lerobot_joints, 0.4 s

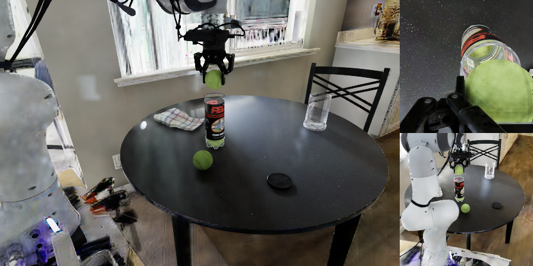R joints 30 11 -31 -109 7 119 -26, 600 12 266, 0 0 -100, -40 92 0, 65. Camera 10 -572 490, 59 67 -46, 74 -67 -4
{"j1.pos": 29.9, "j2.pos": 11.2, "j3.pos": -30.7, "j4.pos": -109.2, "j5.pos": 7.0, "j6.pos": 118.6, "j7.pos": -26.2, "grip.pos": 75}

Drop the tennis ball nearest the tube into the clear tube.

{"j1.pos": 30.0, "j2.pos": 12.2, "j3.pos": -30.7, "j4.pos": -110.6, "j5.pos": 7.8, "j6.pos": 121.0, "j7.pos": -26.5, "grip.pos": 28}
